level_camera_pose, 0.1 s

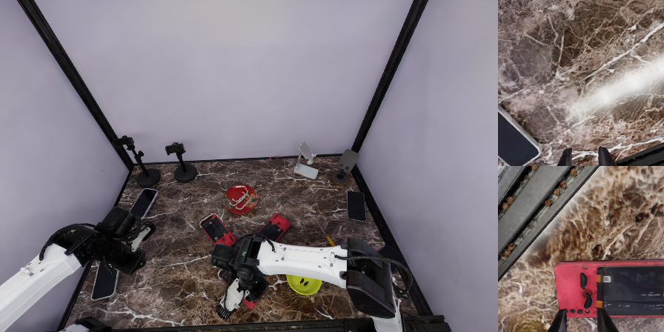R -29 761 178, -7 99 -11, -72 2 69, 24. L -367 695 246, 7 99 15, 92 0 -40, 24. Camera 826, -2 73 68, 100 3 0
R493690295493599489428502569024 L408674312507599515592500460024

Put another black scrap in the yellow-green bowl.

L408674312507599515592500460025
